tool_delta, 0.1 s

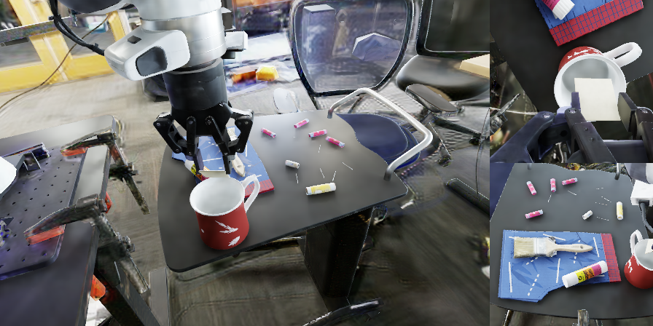R -73 262 336, 0 100 1, 99 0 -11, 41. Camera 414, -5 61 79, 100 9 0

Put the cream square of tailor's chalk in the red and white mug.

R496501545500498500460
